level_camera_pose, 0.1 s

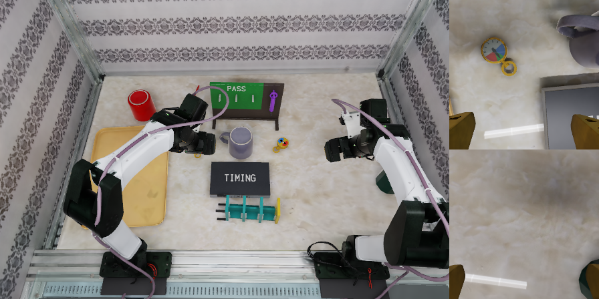R 340 825 487, 0 91 41, 98 -8 17, 92. L -114 832 510, 11 93 34, 99 -8 -12, 73. Camera 963, -3 86 51, 100 3 0
R585706372500591541598492517092 L472708378511593534599492488073

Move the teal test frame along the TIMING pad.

R593704366502592540599492513093 L475707368509593535599494492073
